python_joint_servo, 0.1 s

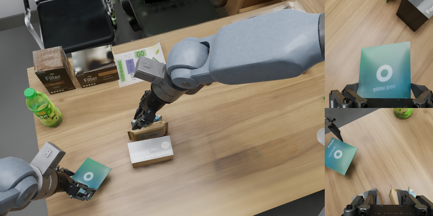R joints -111 -70 68 104 115 -24 -16, 437 34 157, 4 46 -89, 91 -39 -15, 33. L joints 96 47 -31 -124 -100 19 9, 339 221 64, 10 -27 -96, -78 -62 10, 88. Camera 119 51 899, 41 -13 -90, -30 -96 0
right.servo_j([-1.944, -1.217, 1.182, 1.815, 2.011, -0.423, -0.287])
right.gripper.move(0.033)
left.servo_j([1.678, 0.828, -0.547, -2.161, -1.743, 0.333, 0.158])
left.gripper.move(0.088)

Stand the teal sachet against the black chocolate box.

right.servo_j([-1.941, -1.166, 1.179, 1.867, 2.148, -0.374, -0.220])
right.gripper.move(0.032)
left.servo_j([1.636, 0.773, -0.533, -2.145, -1.823, 0.332, 0.188])
left.gripper.move(0.076)
